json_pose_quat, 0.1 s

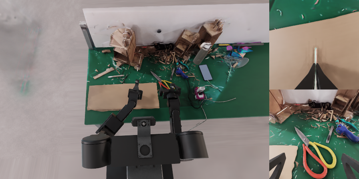R 440 -223 117, 92 1 -38, 2 -100 2, 100. L 436 9 30, 49 -13 -86, -23 -97 1, 2. Camera -40 44 1130, 42 -2 -91, -4 -100 0
{"right": {"position": [0.440, -0.223, 0.117], "rotation": [0.004, 0.832, 0.014, 0.555], "gripper": 0.100}, "left": {"position": [0.436, 0.009, 0.030], "rotation": [0.037, 0.959, -0.111, 0.259], "gripper": 0.002}}

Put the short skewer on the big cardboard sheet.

{"right": {"gripper": 0.099}, "left": {"position": [0.436, 0.012, 0.023], "rotation": [0.034, 0.959, -0.111, 0.259], "gripper": 0.000}}
